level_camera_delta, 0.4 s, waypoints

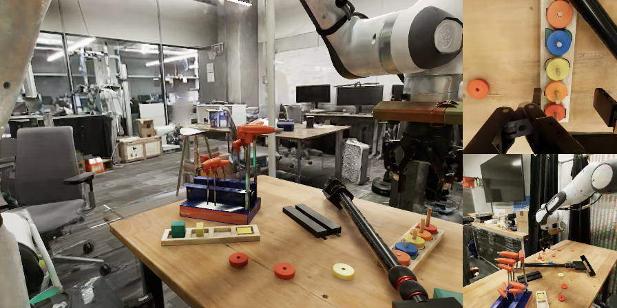R 355 195 506, 0 100 0, -65 0 76, 53. Camera 315, -1 21 98, 100 3 0

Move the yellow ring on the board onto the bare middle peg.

R500498500500500500499
